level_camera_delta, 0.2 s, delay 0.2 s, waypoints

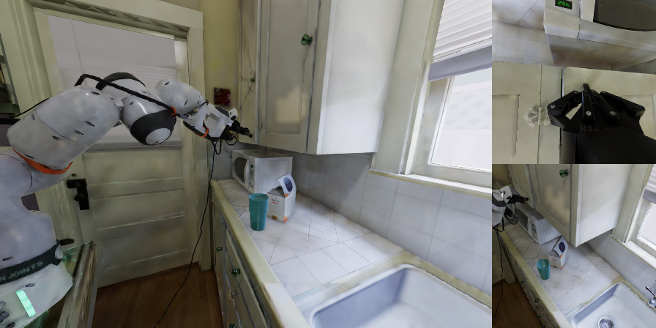R 27 12 1031, 75 42 51, -56 0 83, 0. Camera 415, 0 19 98, 100 -1 0

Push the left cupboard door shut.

R509509513500497499501
